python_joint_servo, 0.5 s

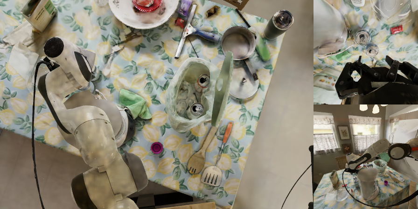R joints 10 54 7 -67 -17 123 87, 755 173 164, 8 -12 -99, 89 45 1, 88. Camera 367 -67 1544, 14 -2 -99, -10 -99 1
arm.servo_j([0.182, 0.943, 0.119, -1.171, -0.296, 2.143, 1.525])
arm.gripper.move(0.088)

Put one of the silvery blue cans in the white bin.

arm.servo_j([0.185, 0.986, 0.117, -1.105, -0.269, 2.104, 1.492])
